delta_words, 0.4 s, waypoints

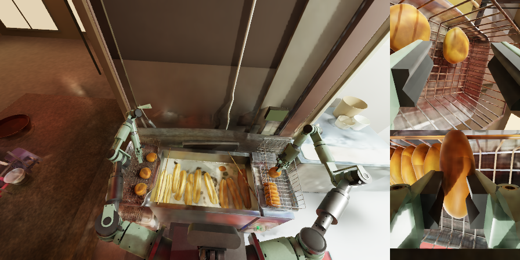R 603 974 502, -29 90 -33, 6 36 93, 18. L -367 990 561, 22 71 -67, 24 -71 -67, 47. Camera 1357, 2 75 66, 100 -2 0

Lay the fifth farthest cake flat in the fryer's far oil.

R right 3 up 66 near 3 tipaway 2 cw 2 tipleft 4 close 6 L right 0 open 1
